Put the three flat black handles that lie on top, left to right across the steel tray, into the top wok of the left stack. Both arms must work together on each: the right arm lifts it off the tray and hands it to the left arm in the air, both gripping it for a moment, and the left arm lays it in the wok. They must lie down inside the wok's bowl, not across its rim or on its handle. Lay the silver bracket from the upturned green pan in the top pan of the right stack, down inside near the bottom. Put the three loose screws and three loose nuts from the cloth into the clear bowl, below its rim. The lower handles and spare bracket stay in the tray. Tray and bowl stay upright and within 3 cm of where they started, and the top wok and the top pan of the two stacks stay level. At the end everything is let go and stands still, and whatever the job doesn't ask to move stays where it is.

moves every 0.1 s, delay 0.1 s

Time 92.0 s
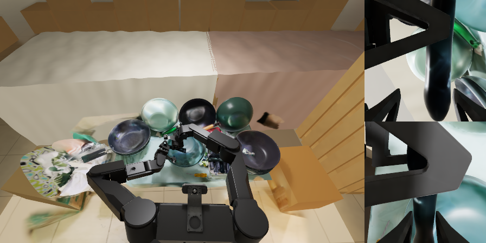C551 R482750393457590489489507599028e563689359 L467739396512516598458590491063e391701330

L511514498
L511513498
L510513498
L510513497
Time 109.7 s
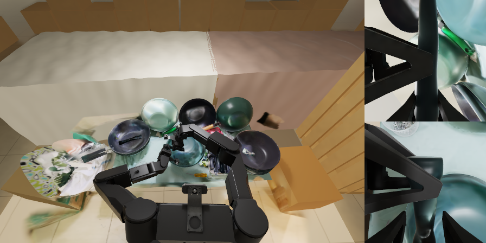C551 R482750393457590489489507599045e564694358 L472744396513517598458590490020e394713327

hold
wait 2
R506490502 L491500498
R511480503 L481500497
R519478505 L467501498
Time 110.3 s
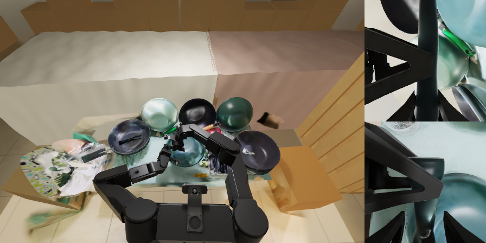C551 R482748393458590488489507599047e565693358 L471744396514517597459591490020e393712326

R527485506501501500500 L462503498
R531498503500501498500 L463505502496496498490
R529503500500500497500 L463507506493493496490
R527504498 L464503512494492495490
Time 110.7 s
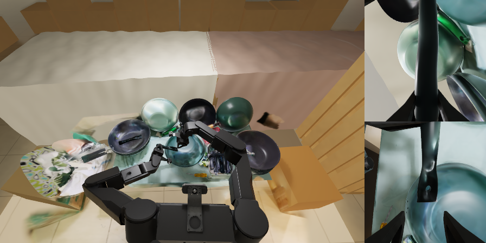C551 R492743394459591490490506599047e573690358 L458744397512520597460591486020e386707320

R528505498500500498500 L463503514494491494490
R530507499500500497500 L462502516494491495490
R530508498 L463501516494491495490
R529510497500500497500 L463499517495491495490e494496491
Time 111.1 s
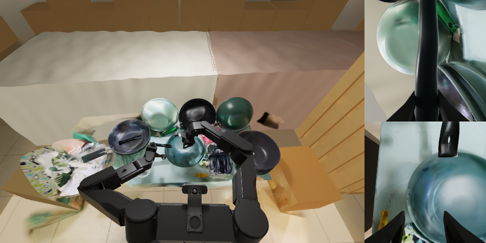C551 R502744394461592491489506599047e581690356 L446747402504530595470591472020e382704317

R530512498500500497500 L463496519496492495490e495496493
R529513497500500496500 L462499517495491494490
R530514498500500495500 L460503515494490495490
R530514498501500494500 L461499517495491495490
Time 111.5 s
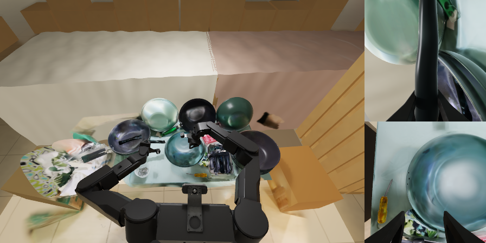C551 R512745394465593493489504599047e588689354 L433749409498539592481590461020e381703315

R530515499501500493500 L462495519495491495490
R529515498500500494500 L460495519495490495490
R528516499500500494500 L461495519496491495490
R530515499500500494500 L461496518495491494490
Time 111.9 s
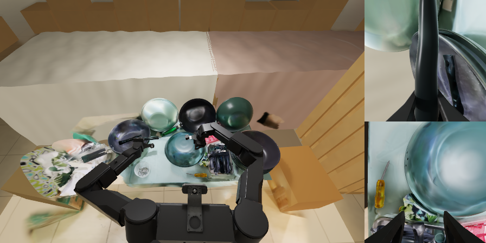C551 R522749394473596495488502599047e593689352 L421750415491548587492587451020e380701315

R530515498500500494500 L462496518495491494490
R530516498500500493500 L463495519496491495490
R529516498500500493500 L465497519495491494490
R528516498500500494500 L468498519495491493490
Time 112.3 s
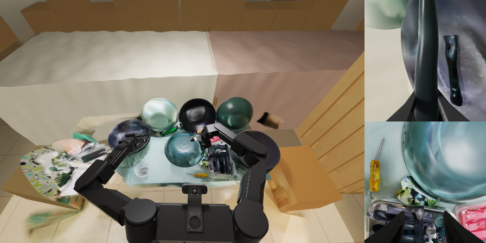C551 R533752395482598497488500599047e597688350 L406751421486557581503582443020e381698316

R530516498500500494500e512498495 L467497520496491493490e507502512
R531518497500501494500e512499495 L465498519495491493490e509501514
R531517497500500493500 L465500519495490493490
R528513499501500494500 L466503518495489493490
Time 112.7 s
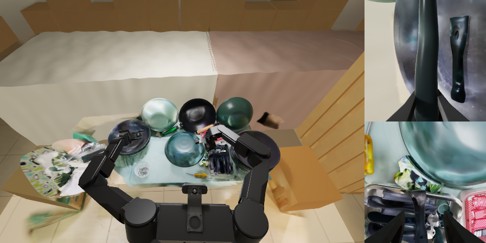C551 R543758395490600499487500599047e600688349 L394752428483566573516575436020e384698321

R528514499501500493500 L468508517494489492490
R528517496499500495500 L473517514496493495490
R527520496499501496500 L475522512499496499490
R525523496498502498496 L480529505
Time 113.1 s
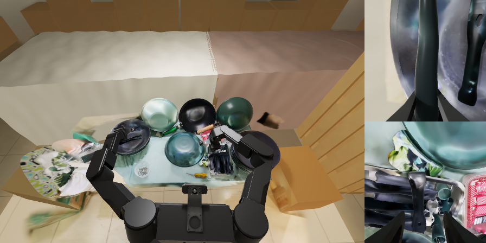C551 R553760397498600503485497599047e604688347 L384757435482571568528570434020e390698329

R520526493497501500500 L486527502
R518525494497502499500 L492522501
R513517495497503500500 L497516500
R510513496498503500500 L497515499
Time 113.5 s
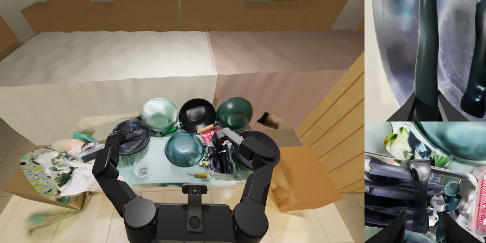C551 R558766395500600502484498599043e606691345 L379764437481571568529570434020e395700334

R511515496 L498515499
R512517495497502500500 L498516498
R511517494497502500500 L499516498
R511515495 L499515498
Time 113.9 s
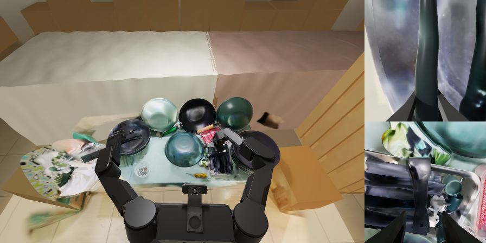C551 R560768396500600502485498599043e606692345 L378768437481571568529570435020e397701336

R510514494 L499514498
R510515494498502499500 L499514498
R510515495497502499500 L499513498
R508513494497502500500 L500510498
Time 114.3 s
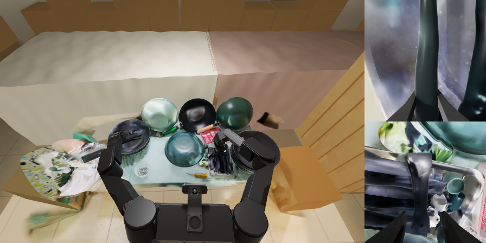C551 R561769396500600502485498599043e606693345 L377771438481571568529570435020e399702338

R508511495 L501507498
R505511494 L501506498
R506511494 L501505498
R506511494 L502505498
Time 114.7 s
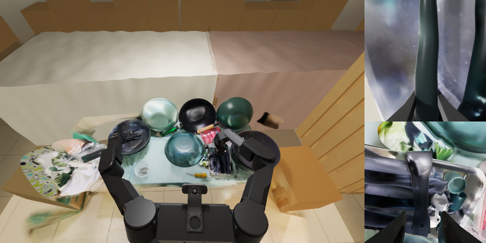C551 R562770396500600502485498599043e607693345 L377772438480571567529570434020e400702338

R506510494 L502505499
R505508496 L502503500
R504503499
hold
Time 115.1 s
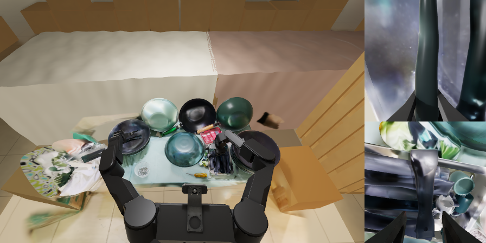C551 R563772394500600500486500599043e607694344 L377773437481572567529569434020e400703338

hold
hold
R499504499500499500500 L499500499500500500521
R498507499500498500500 L499500499500500500520
R497509499 L501494497500500500518
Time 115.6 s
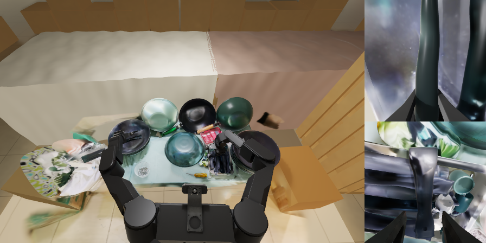C551 R564773395500600501486499599043e607695344 L377773437481572567529569434029e400703338

R495510499500498500500 L503489494
R494509500 L505483492
R492508499 L505480491
R491508500 L510476492
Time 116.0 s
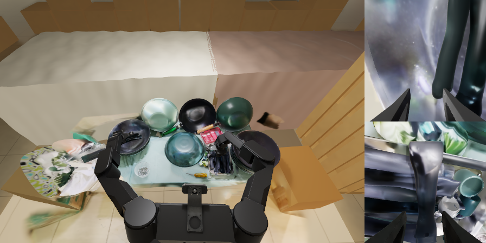C551 R565777394501600501485499599043e607697344 L377769434479572566528569434039e395701334

R490508500 L514474495502502498500
R489505500 L513479498502502498500
R490503500 L510484499
R490502501 L508485499
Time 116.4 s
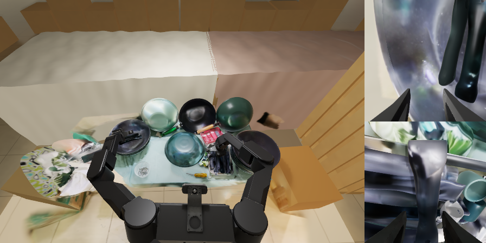C551 R565779394501600501485500599043e606698344 L379761432479572566529569434039e389699328

R490503500 L507482500
R490503500 L505483500
R490503500 L505483502
R490503499 L505483502
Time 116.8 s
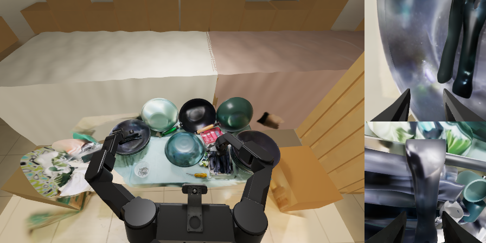C551 R565780395501600501485499599043e606698344 L381759431480573566528569433039e388698327

R490504498 L504482503
R490504498 L503482502
R490505498 L503483502
R490504498 L503486502
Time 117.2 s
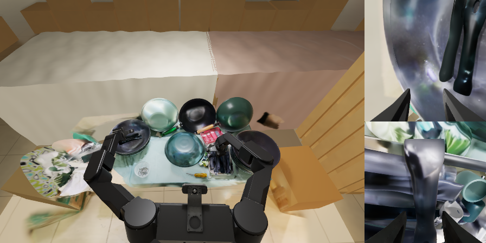C551 R565780395501600501485499599043e606698344 L382756430480573566528569433039e387697326

R490504497 L502489503
R490504497 L502490503
R490504497 L501490503
R491503497 L501491502
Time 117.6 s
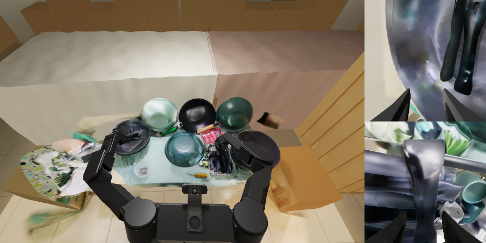C551 R565781395501600501485499599043e606699344 L383755430480572566528569433039e387697326

R495500499 L501491502
R500497502 L500493502
R501497502 L500496501
R501497502
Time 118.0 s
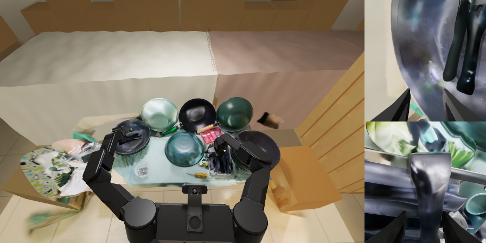C551 R563782394500600500484500599043e605700344 L383753431480572567529569434039e387696326

R500497502
R501497502
R501498502
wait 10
R500499501500500500460 L508499495502503502500
R500499500500500500460 L516498491504505504500
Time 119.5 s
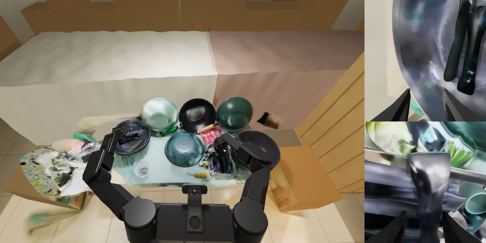C551 R563782394500600500484500599036e605700344 L383752431480571568528570435039e386696325

R499485500500500500473 L527500484504507505505
R498470500500500501473 L534504481504509506505
R492461503501499501473 L538501483505510505506
R490461502 L534500484505509505500
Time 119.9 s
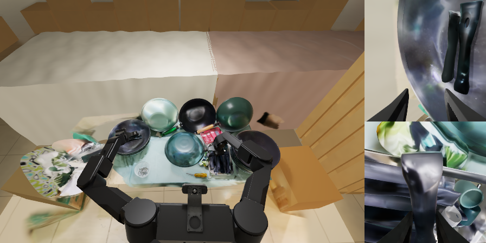C551 R561775394500600499485501599028e605697345 L391750426481564574519577439044e382698318

R490474500 L524501488504507504500
R483487497499499504490 L525502486504507505500
R474492495497501507490 L528501484505508507500
R468493497498500506490 L535502480505510506507
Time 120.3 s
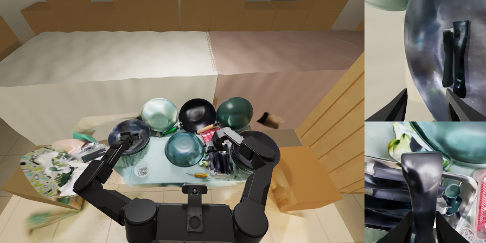C551 R556765395495600499486500599028e605691346 L401747421484556581508583445046e379698314

R462493498499498506490 L536503480505509506507
R459493498498499507490 L535504479504509507507
R463494498498499506490 L536504479504510506500
R465495499498500505490 L535503479505510506505
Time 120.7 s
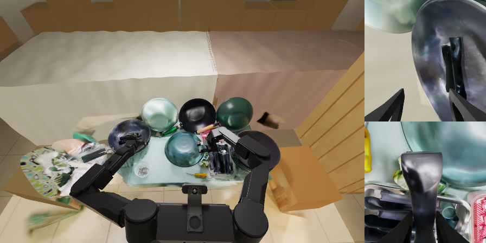C551 R543763394487599496486502599028e600691348 L413745414488546588495588453055e378699310

R464495499498501506490e484509506 L534503479505509506500
R465495499498500506490e484510505 L535503479505509506505e500510495
R462497497497501508490 L535503479505509506500e501511496
R464504494496501507490 L535502480505508505506
